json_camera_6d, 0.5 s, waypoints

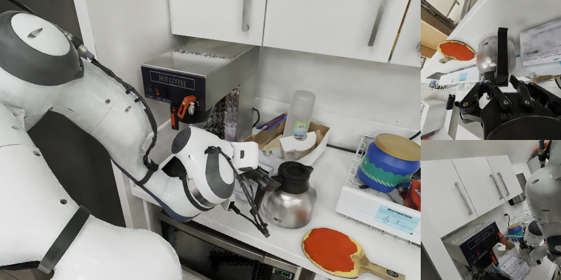R 177 117 837, 71 35 61, -42 -48 77, 54. Camera 703, 0 -84 -54
{"arm": {"position": [0.177, 0.117, 0.837], "rotation": [-0.563, 0.803, 0.195, -0.422, -0.483, 0.767], "gripper": 0.054}}

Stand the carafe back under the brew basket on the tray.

{"arm": {"position": [0.191, 0.131, 0.846], "rotation": [-0.556, 0.801, 0.221, -0.408, -0.495, 0.768], "gripper": 0.054}}
